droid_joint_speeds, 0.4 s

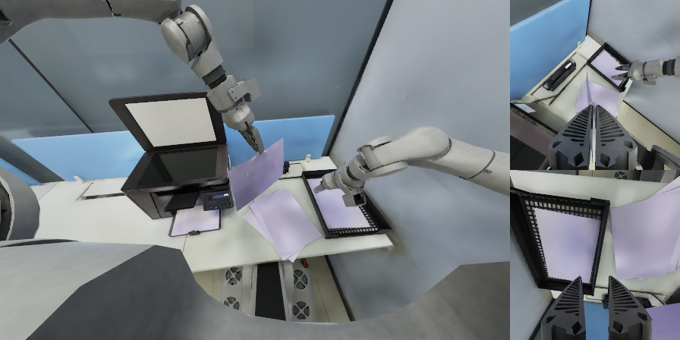R joints -44 -76 -39 -133 -57 49 63, 311 -242 150, 43 3 -90, -25 97 -9, 62. L joints -52 49 112 -105 -135 67 10, 308 43 371, 5 -42 -91, -69 -67 27, 8. Base. Head 3 45. Camera -112 28 687, 71 6 -70, 5 -100 -3

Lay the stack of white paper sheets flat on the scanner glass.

[0.00, 0.00, 0.00, 0.00, 0.00, 0.00, 0.00, 0.48, -0.27, 0.15, -0.13, -0.11, 1.15, 0.51, -1.15, 1.00, 0.000, 0.000, 0.000, 0.00, 0.00]
